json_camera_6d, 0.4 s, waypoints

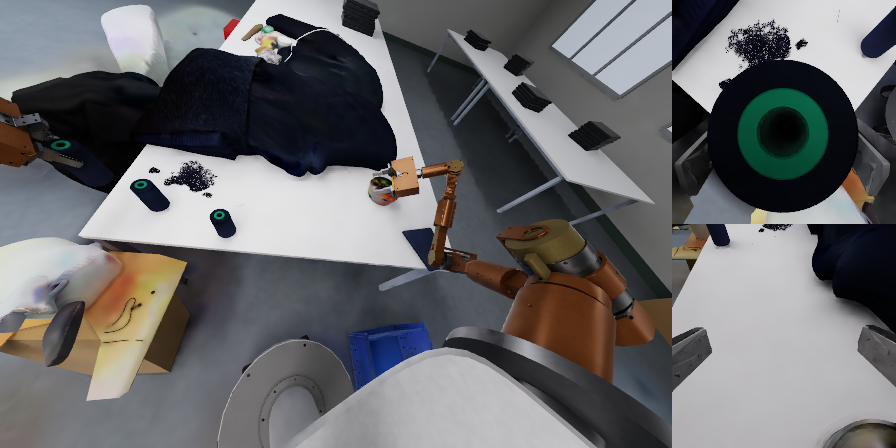R 164 -168 762, -93 13 34, 5 -87 49, 83. L -625 -166 440, 14 18 97, 62 75 -23, 55. Base. Head -29 64. Camera 703, 27 -47 -84
{"right": {"position": [0.164, -0.168, 0.762], "rotation": [-0.364, -0.473, -0.802, 0.055, -0.871, 0.489], "gripper": 0.083}, "left": {"position": [-0.625, -0.166, 0.440], "rotation": [0.772, -0.636, 0.006, 0.620, 0.751, -0.227], "gripper": 0.055}, "base": [0.000, 0.000, 0.000], "head": [-0.504, 1.116]}

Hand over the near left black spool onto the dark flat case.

{"right": {"position": [0.079, -0.080, 0.689], "rotation": [-0.123, -0.506, -0.854, 0.086, -0.862, 0.499], "gripper": 0.084}, "left": {"position": [-0.495, -0.153, 0.459], "rotation": [0.773, -0.634, 0.006, 0.618, 0.752, -0.230], "gripper": 0.046}, "base": [0.000, 0.000, -0.001], "head": [-0.503, 1.115]}
